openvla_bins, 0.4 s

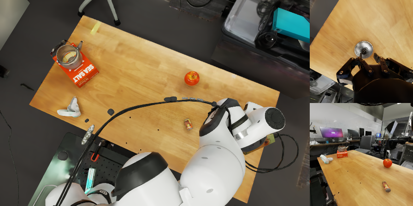R 353 123 914, -1 24 97, -93 35 -10, 45. Camera 990, 0 -23 -97

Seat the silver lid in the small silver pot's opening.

128 132 143 128 128 128 139
